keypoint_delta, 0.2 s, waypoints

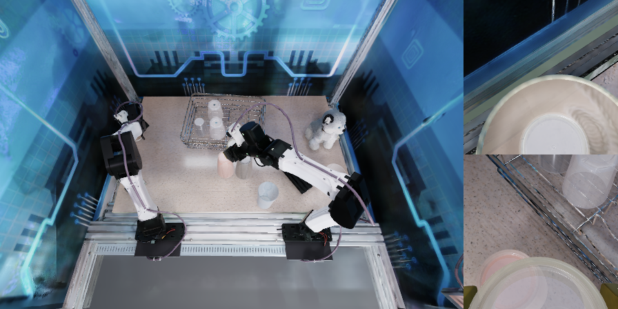R 2 741 465, -54 67 52, 69 0 72, 62. L -514 889 650, -58 71 40, 58 2 81, 93. Camera 957, 0 87 50, 100 0 0

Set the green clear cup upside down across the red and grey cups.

R496504502504495507489495494 L496509506512500506500503503
